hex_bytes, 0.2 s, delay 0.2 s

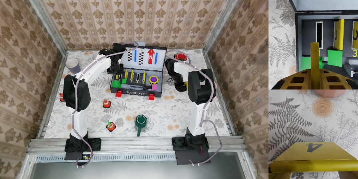R 323 853 531, 55 83 2, -1 3 -100, 55. L -117 765 574, 0 95 32, 99 3 -10, 7. Camera 901, -1 86 51, 100 1 0

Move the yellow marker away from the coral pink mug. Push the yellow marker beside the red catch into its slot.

8008008007FE7FA7F88457F980386A7F9804808FFF
